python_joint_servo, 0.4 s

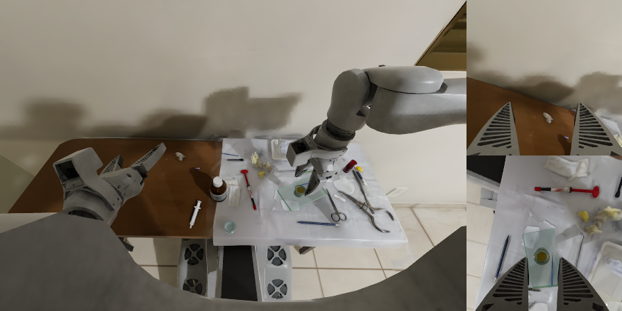R joints 9 -72 -101 -151 -5 -66 72, 179 -205 75, 1 0 -100, 97 24 1, 59. L joints 142 -17 -10 -167 -16 30 -11, 204 271 185, 92 2 -40, 14 -95 27, 119. Base. Head 0 52. Camera -115 23 593, 61 -1 -79, 0 -100 1
right.servo_j([0.150, -1.260, -1.764, -2.634, -0.095, -1.144, 1.264])
right.gripper.move(0.059)
left.servo_j([2.482, -0.292, -0.183, -2.906, -0.278, 0.530, -0.184])
left.gripper.move(0.119)
base.move(0.000, 0.000, 0.000)
head.move(0.000, 0.913)

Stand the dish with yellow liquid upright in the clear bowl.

right.servo_j([0.149, -1.231, -1.863, -2.581, -0.057, -1.122, 1.124])
right.gripper.move(0.055)
base.move(0.000, 0.000, -0.001)
